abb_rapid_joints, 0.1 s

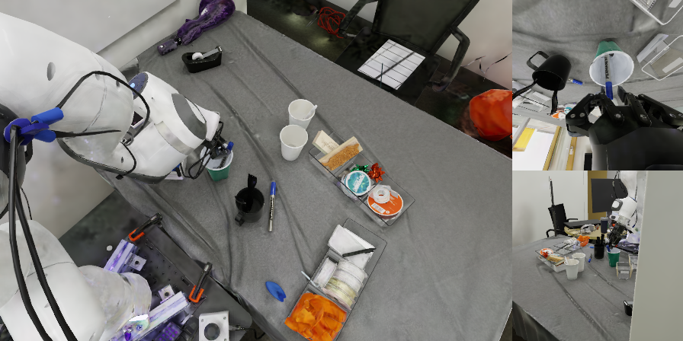R joints -5 2 13 -151 -69 164 101, 471 73 153, 37 -21 -90, 50 87 1, 34. Camera 182 -291 894, 35 29 -89, 64 -77 0
MoveAbsJ [-5.2,1.9,12.7,-150.7,-68.7,163.6,100.9], vmax, fine, tool0;
g_MoveTo 33.9;

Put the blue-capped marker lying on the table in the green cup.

MoveAbsJ [-5.2,2.0,12.8,-150.5,-67.9,163.3,100.5], vmax, fine, tool0;
g_MoveTo 36.2;
